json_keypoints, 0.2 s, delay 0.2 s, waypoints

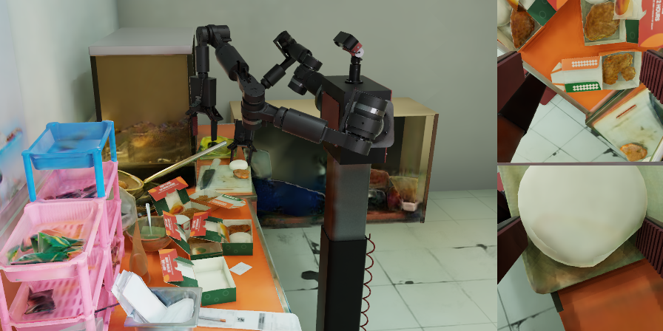R 317 -508 26, 18 47 -86, 93 -36 0, 81. L 492 66 341, 1 0 -100, 70 -71 1, 86. Camera 508 1778 859, -10 -93 -34, -99 10 0
{"right": {"points": [294.9, -564.8, 129.3, 270.2, -490.2, 25.6, 363.9, -526.7, 25.8]}, "left": {"points": [491.1, 66.4, 461.1, 528.9, 28.6, 341.4, 454.8, 103.8, 340.8]}}

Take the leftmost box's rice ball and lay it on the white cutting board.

{"right": {"points": [294.7, -564.1, 129.6, 266.7, -489.2, 25.7, 365.4, -526.7, 25.8]}, "left": {"points": [490.6, 65.7, 458.2, 528.8, 29.4, 338.2, 454.2, 103.9, 338.2]}}
